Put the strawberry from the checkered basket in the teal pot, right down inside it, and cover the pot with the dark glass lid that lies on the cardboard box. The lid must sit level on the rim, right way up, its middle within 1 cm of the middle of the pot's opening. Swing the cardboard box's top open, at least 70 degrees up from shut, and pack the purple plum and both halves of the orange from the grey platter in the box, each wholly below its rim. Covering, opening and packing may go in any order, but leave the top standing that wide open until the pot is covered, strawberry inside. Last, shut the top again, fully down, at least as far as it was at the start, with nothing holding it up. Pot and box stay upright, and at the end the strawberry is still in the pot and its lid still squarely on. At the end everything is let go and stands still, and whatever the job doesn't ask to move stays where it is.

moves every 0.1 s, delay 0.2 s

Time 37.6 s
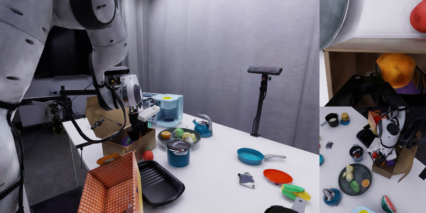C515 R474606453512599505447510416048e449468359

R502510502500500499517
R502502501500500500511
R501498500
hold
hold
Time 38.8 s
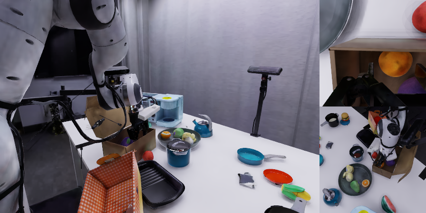C515 R473596453513599505448511416066e449467358

R534472531502494508513
R544490540502492509509
R548505547503492510513
R548506546503493509506
R543504542502494507500
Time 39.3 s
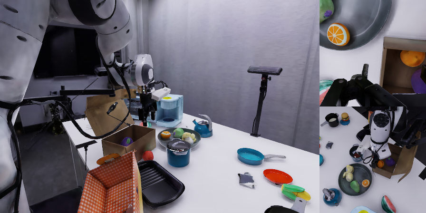C515 R490583468501599511456510411081e454470357

R540506540502494506500
R530509530502496505500
R522507521501497504500
R509501510
R501499505
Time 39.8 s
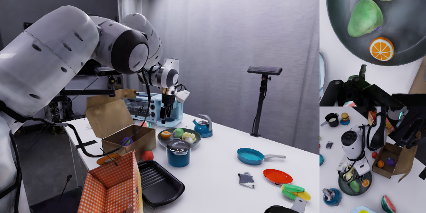C515 R509586484489598514463509408086e467490368

hold
hold
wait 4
R499514502500501501500
R498527504500501503500
R497541507501501504500
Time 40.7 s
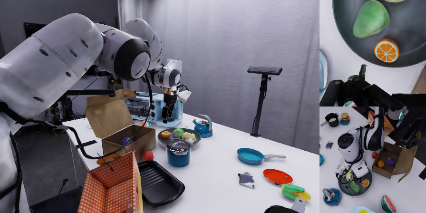C515 R509587485489598514463509408086e468495370

R499542509502501504500
R498533507
R497527506
R497520505500500500460
R498517505500500499460
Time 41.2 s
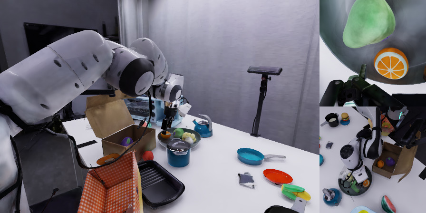C515 R507606487484597516461508408086e470504373

R501509503500500499460
R501503501500500500460
R501499500500500500460
R500500500500500500460
R500500500500500500460
